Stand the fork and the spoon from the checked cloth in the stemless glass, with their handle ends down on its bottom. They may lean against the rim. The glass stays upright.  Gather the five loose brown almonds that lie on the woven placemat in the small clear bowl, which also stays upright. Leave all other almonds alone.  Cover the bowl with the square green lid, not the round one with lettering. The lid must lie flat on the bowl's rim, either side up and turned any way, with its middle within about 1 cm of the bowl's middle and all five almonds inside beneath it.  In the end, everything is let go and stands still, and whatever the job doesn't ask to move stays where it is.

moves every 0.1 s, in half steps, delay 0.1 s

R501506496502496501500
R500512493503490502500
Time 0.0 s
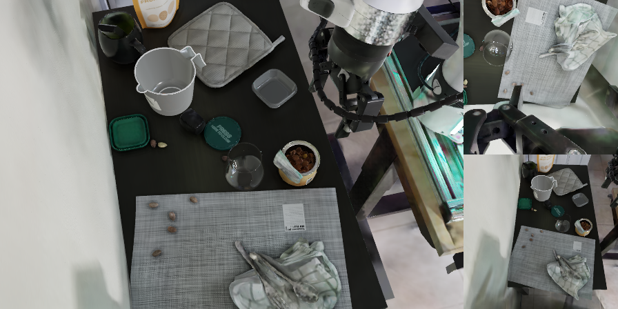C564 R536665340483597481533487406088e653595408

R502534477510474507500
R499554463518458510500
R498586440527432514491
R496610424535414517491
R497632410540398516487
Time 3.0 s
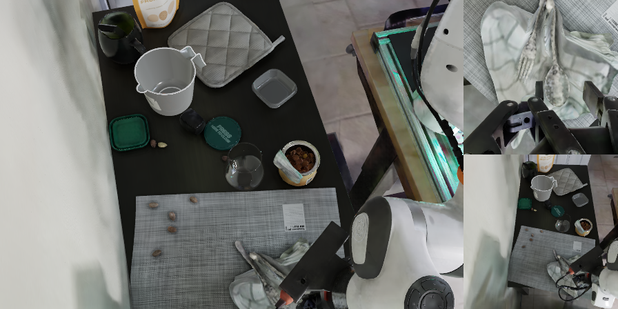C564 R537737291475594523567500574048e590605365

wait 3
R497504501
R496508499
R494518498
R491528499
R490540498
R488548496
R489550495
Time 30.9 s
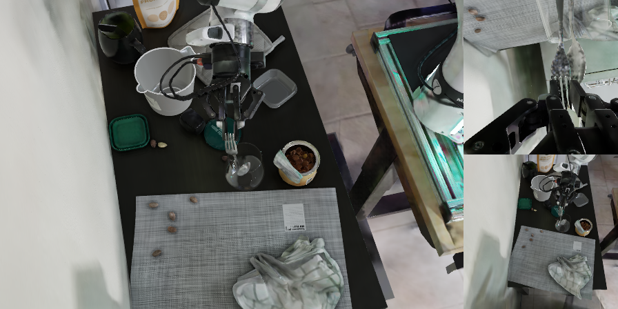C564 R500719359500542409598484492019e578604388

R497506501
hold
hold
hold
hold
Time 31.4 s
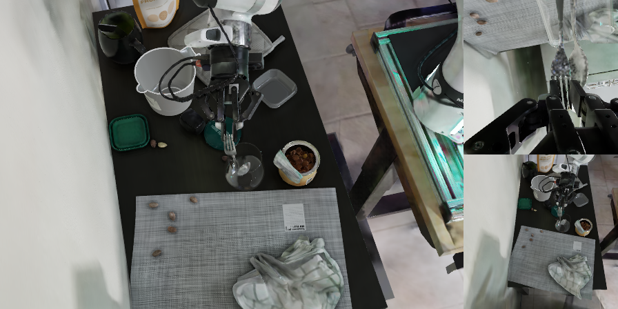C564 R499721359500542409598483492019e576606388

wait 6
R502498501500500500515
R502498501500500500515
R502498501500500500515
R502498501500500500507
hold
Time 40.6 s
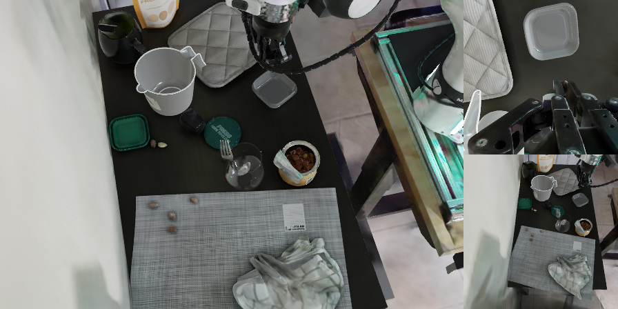C564 R519724408495600500550502414011e618595429

R540648530501496491490
R526638525506496492490
R513614524509496497490e388522483
R509602518507498497490e405538524
R512590514e425542548
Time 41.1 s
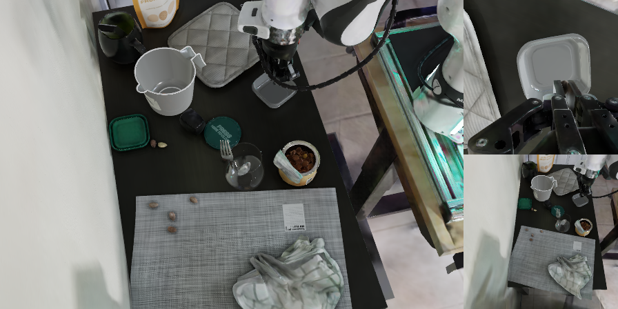C564 R525746412498600500552501415011e604595422

R518582505e437544559
R518564495493502493490
R513546492492502494490
R507530493493502495490
R505522496495502497490
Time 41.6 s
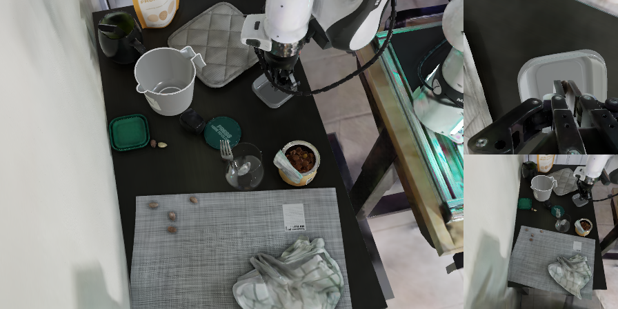C564 R527755414498600502553502415011e596599426

R505518496
R505516496
R505516496
R505516496
R505514496
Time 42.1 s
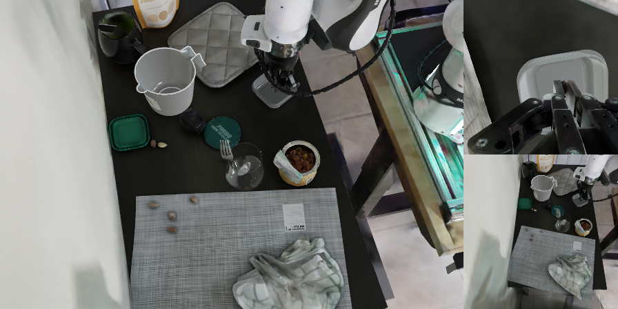C564 R527756413498600501552502415011e595600427

R504512498
R501506498
hold
hold
hold
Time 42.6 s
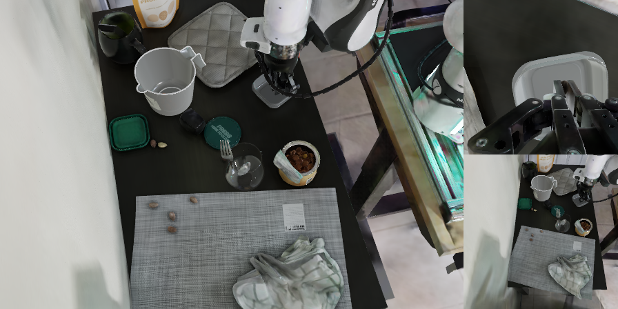C564 R527758413499600499552499414011e594602430

R503498502
R503498502
R503498502
R503498502
R503498502
R502498504
R502498504
R501498503
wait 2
R501498503503500499514
R502498501503500499511
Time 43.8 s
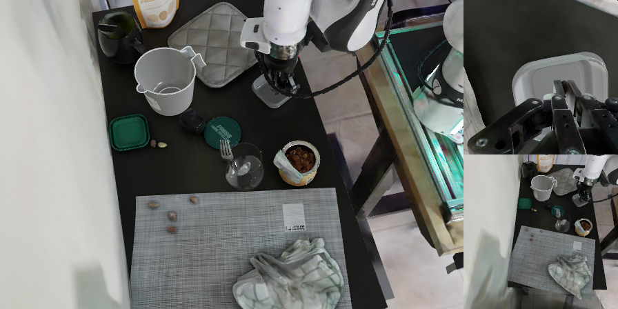C564 R527758413500600499552499414011e593602430

R500492500500500500511
R498486499
R492470497
R486454495498504499500
R473438493500506500500
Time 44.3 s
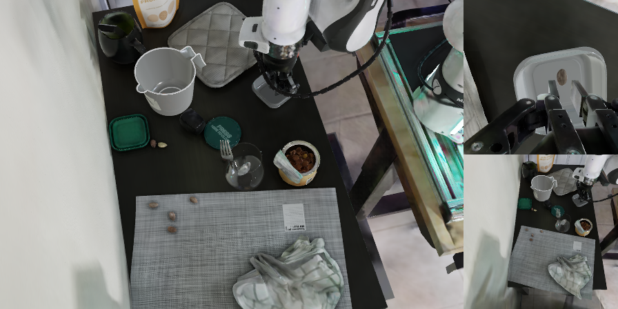C564 R526756412500600500552500414021e595600427

R460430491499506502500
R440434485501510503500
R423440478499512502500
R405456461496516502500
R389468442493522503500
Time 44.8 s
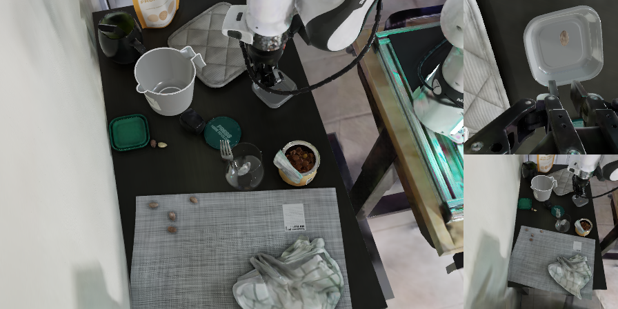C564 R516744409498600502547503412021e597597421

R377482417491526503500
R370496400489528502500
R373508395487528501500e396572555
R378518396487528501500e393580550
R385524398487528498500
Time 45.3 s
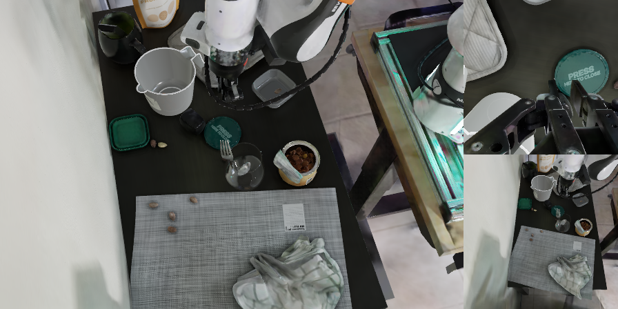C564 R494737394493600504533506406021e588601420

R390530399487526498500
R390534392488526499500
R390538385488528499500
R393544377490528500505
R397550372490528500505
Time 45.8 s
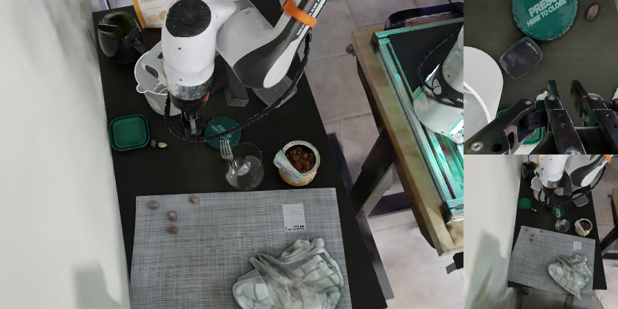C564 R475738374491600501518502402022e572612420

R406558376493528500500
R417566381493526500500
R432574394493524500500e417606462
R444578405493522500500e426606466
R455582425494518498500
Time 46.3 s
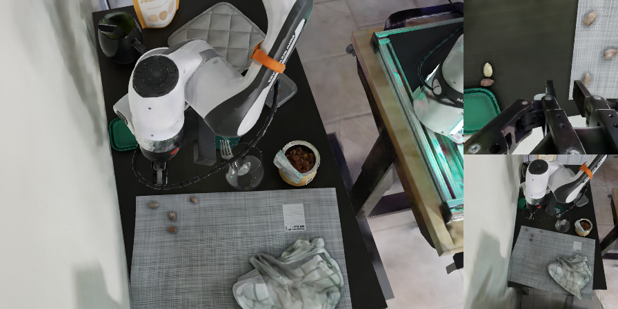C564 R462744350488599500503500400027e558625410

R463584438494516498500
R468578458494512498500
R475570473497508498500e463578497
R480556486497506498500e472566509
R485546494497504498500
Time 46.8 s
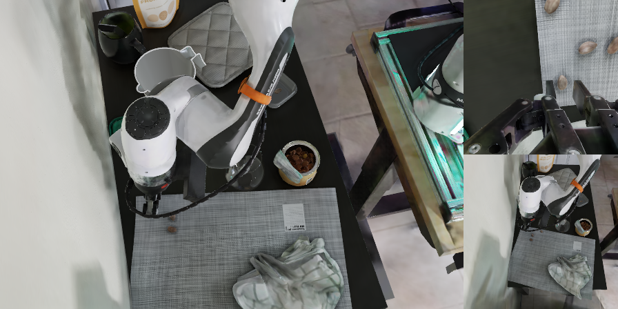C564 R458755340487599500495499400027e550637406

R490534498494504498500
R494524498494502498500
R497516498494502498500e490534525
R499512497494502498500e492532529
R503512499493502495500
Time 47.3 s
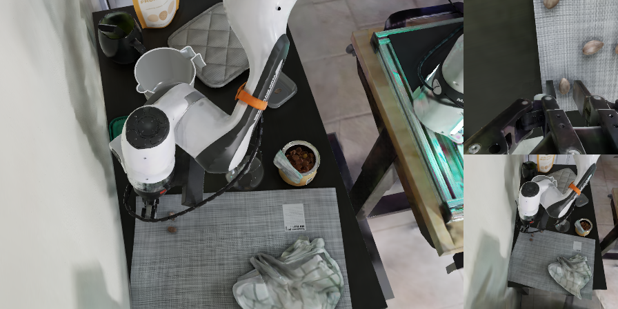C564 R457759340486599501495500400027e548641406

R504514501493502495500
R504516501493502495500
R503514499493500495500
R504512498493500495500
R504512498493500495500
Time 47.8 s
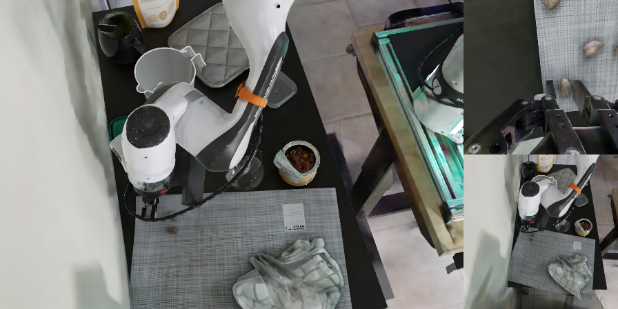C564 R457759340487599500494500400027e548642408

R503512499493500495500
R501512498495500497500
R500510500
R498506499
hold
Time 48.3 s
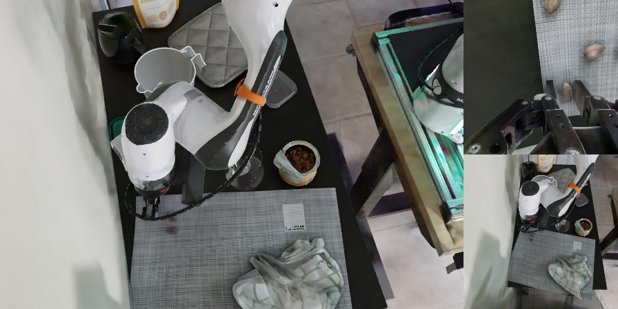C564 R458760340488599498493497400027e548644410

hold
hold
hold
hold
R501502498500500500473
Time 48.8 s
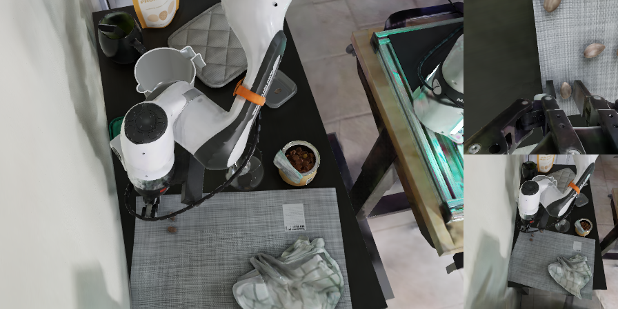C564 R458760340488599498494497400027e548644410

R501502498500500500473
R501502498500500500477
R501502498500500500487
R502494501500500500489
R501488503500500500489e501504516
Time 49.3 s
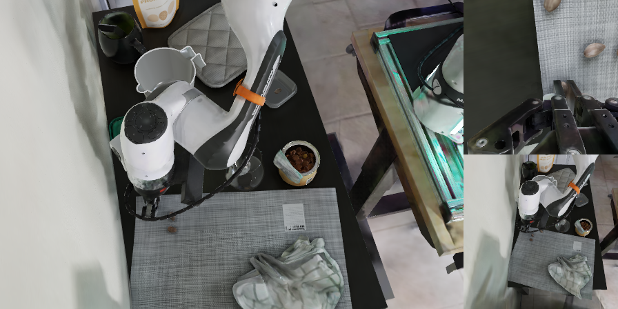C564 R457760340488599498494497400011e548644411

R504472515500500500489e506492526
R505454528
R508436552498500499490
R517424570
R534420594502498497490
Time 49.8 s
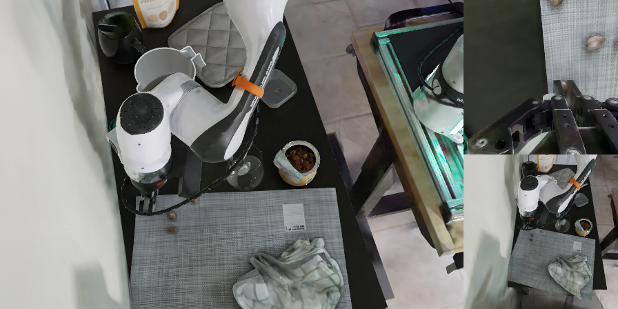C564 R456756343489599497494496400011e549643415

R551418613505496496490
R575426630506496495490
R593434640506496495490
R614448645507496493490
R625458646506496492490
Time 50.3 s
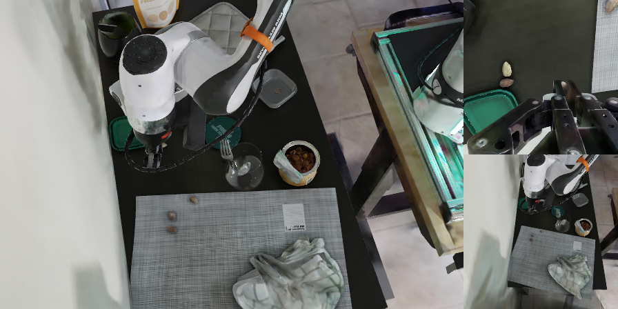C564 R461744363491599496496496400011e558634428

R631472637505496493490e613408572
R633480627506496495490e616414561
R638490618505496496490
R639496611503496495490
R648502610505494496490
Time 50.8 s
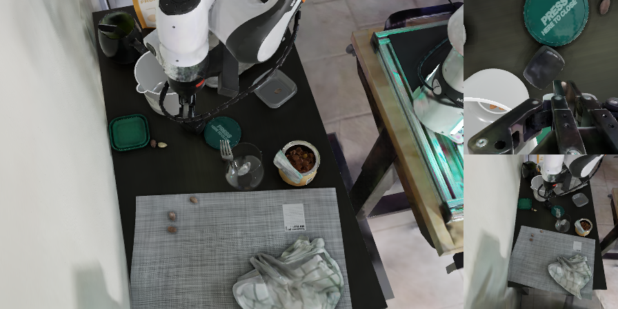C564 R479739387495600498498498400011e575623443

R655506610503496495490
R661512602503496495490
R663518591503498495490
R657528572503498495490
R649536555506498495490
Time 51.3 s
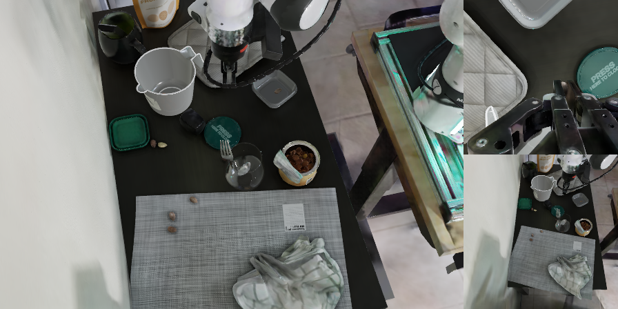C564 R501740407497600497501497400011e594615450

R632550538505498496490
R616558529507498497490
R592566518
R574570513
R556562507
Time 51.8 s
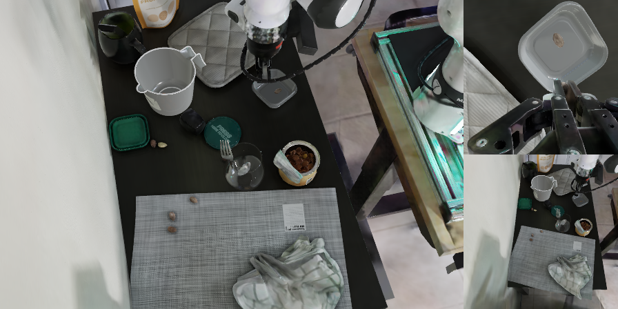C564 R518748414499600499504499400011e604611451

R542552502
R531536497
R525526495
R522518496
R522514496
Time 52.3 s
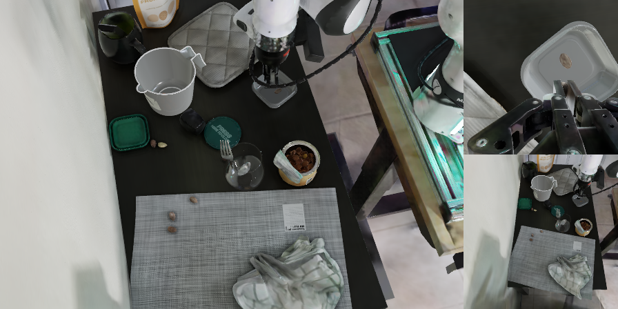C564 R522754415500600500505500400011e602612451

R521512498
R521512498
R520510499
R516506501
R509500504
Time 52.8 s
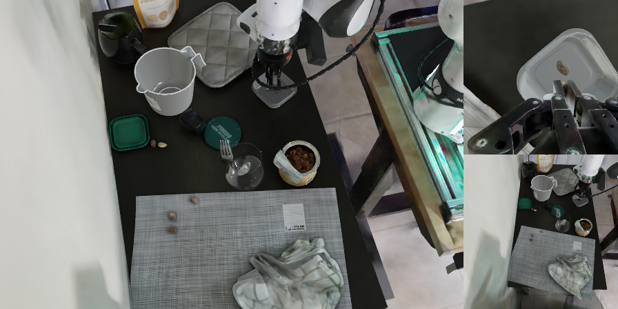C564 R524756414500600499502499400011e602612451

R505498503
hold
hold
hold
hold
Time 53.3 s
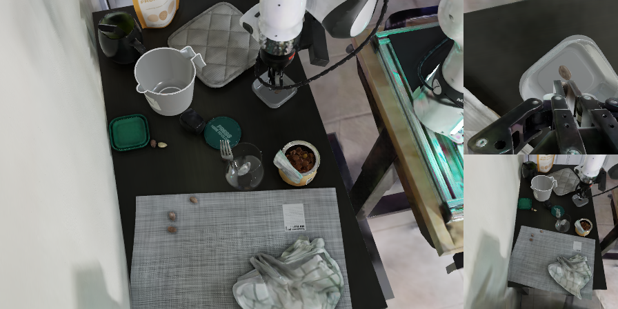C564 R525756415499600501502501400011e602610449

hold
hold
R499500497498500499514
R499500497498500499511
R497494498498500499511
R495486497
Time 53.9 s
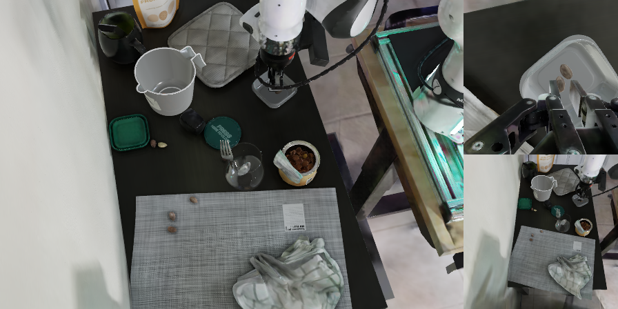C564 R525756415499600501502501400021e602610449

R486468493498504499500
R478452490498506499500
R460438487499512497500
R448430488502514497500
R427436476502522497500
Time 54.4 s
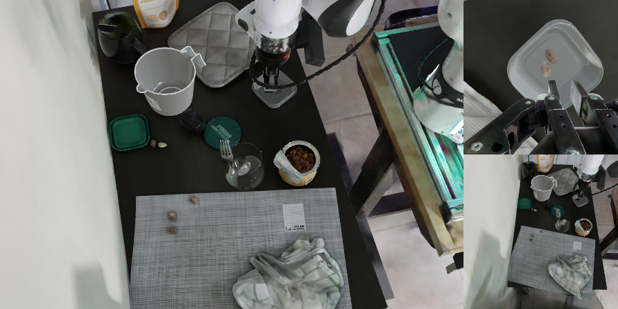C564 R521750411499600498497498400021e602609447

R411444463502528497500
R397458438503536495500
R387470417503542495500
R384482397502546494500
R383490387502548494500
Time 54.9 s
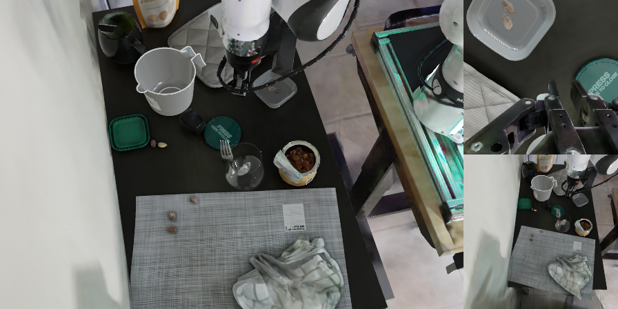C564 R504741400497600500478499402021e593609442

R392498386500546493500
R401504387498546492500
R407512384496546492500
R411518382494546491500
R414528375494548491505
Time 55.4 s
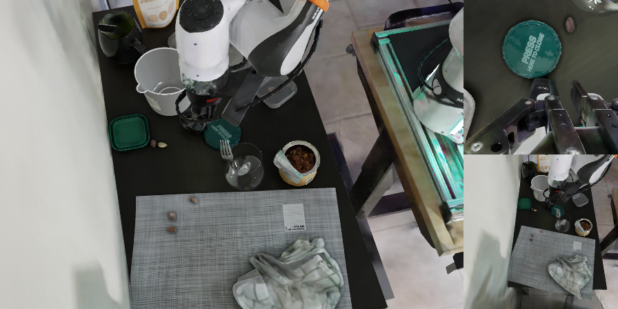C564 R485738377496600502452499412021e575614431

R415534363497550491505
R425544363497550491500
R435552362497550491500
R450560375497546491500
R460568389498542492500
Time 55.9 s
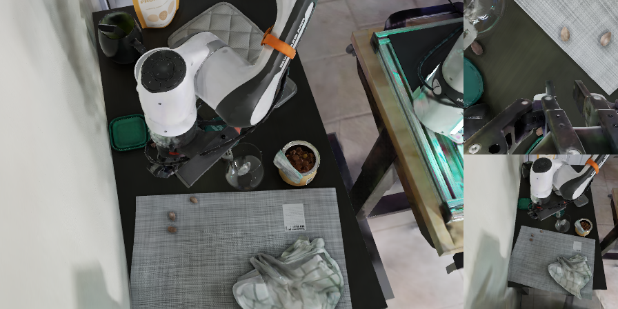C564 R472743351496600500429498430027e559625418

R470572411498536492500e438594445
R475574427500530493500e448592456
R479570454500522493500
R481568472502518494500
R482556490502512494500
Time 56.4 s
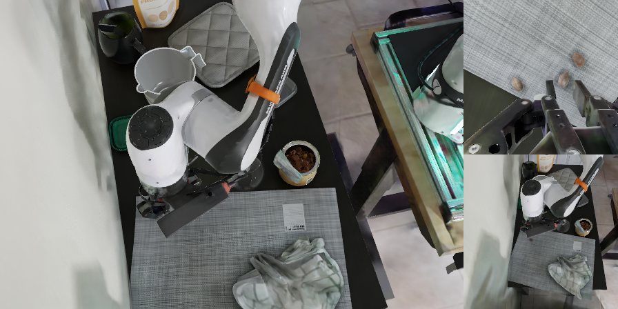C564 R470752334498600499417498444027e551636408

R484544501502508497500e478554500
R487530505e485544507
R488520506
R495510504
R497504505
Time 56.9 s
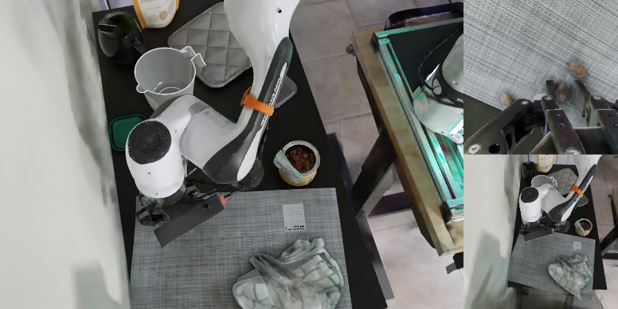C564 R468760332498600500415498447027e548643407

R500502507
R503504509e494526523
R503504509e494526523
R503504507
R502506508
